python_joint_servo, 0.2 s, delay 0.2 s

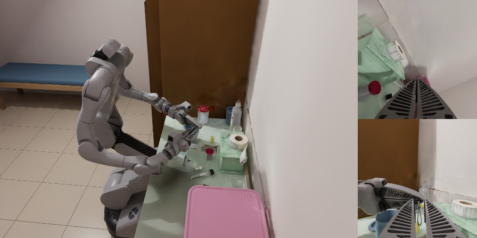R joints -92 -21 4 -101 24 15 56, 458 -70 203, 57 82 10, 82 -57 4, 23. L joints 95 23 15 -122 -79 15 -6, 481 -38 207, 75 -66 0, -27 -31 91, 1. Camera 490 -1305 1122, -8 82 -56, 99 10 0
right.servo_j([-1.607, -0.359, 0.068, -1.768, 0.423, 0.269, 0.970])
right.gripper.move(0.023)
left.servo_j([1.655, 0.409, 0.270, -2.126, -1.376, 0.265, -0.110])
left.gripper.move(0.001)

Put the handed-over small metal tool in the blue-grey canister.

right.servo_j([-1.622, -0.368, 0.083, -1.788, 0.436, 0.261, 0.974])
right.gripper.move(0.027)
left.servo_j([1.667, 0.409, 0.269, -2.142, -1.338, 0.235, -0.091])
left.gripper.move(0.000)
